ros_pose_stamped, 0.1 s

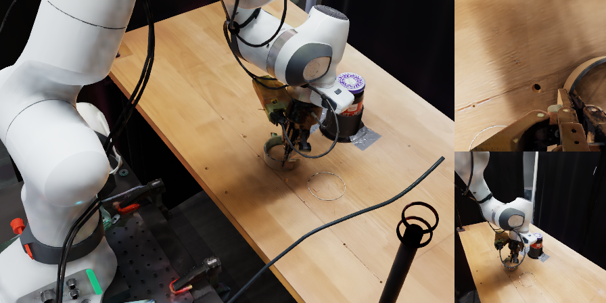R 480 57 22, -26 -8 -96, 31 93 -16, 4. Camera -93 -676 973, 35 61 -71, 87 -49 1
pose: {position: {x: 0.4802, y: 0.0568, z: 0.0215}, orientation: {x: -0.169, y: -0.976, z: 0.063, w: 0.124}}
gripper: {position: 0.0043}

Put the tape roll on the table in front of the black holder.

pose: {position: {x: 0.4831, y: 0.0693, z: 0.0246}, orientation: {x: -0.173, y: -0.976, z: 0.055, w: 0.122}}
gripper: {position: 0.0000}
